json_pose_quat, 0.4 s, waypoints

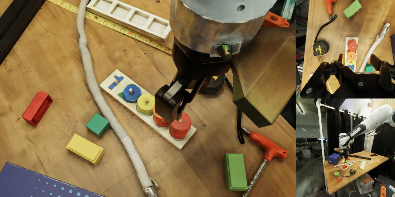R 572 115 155, 0 0 -100, 100 2 0, 65. Camera 763 201 546, -34 -30 -89, -66 75 0
{"arm": {"position": [0.572, 0.115, 0.155], "rotation": [0.001, -0.698, -0.716, 0.000], "gripper": 0.065}}

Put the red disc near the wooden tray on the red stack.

{"arm": {"position": [0.573, 0.115, 0.157], "rotation": [0.001, -0.697, -0.717, 0.001], "gripper": 0.066}}
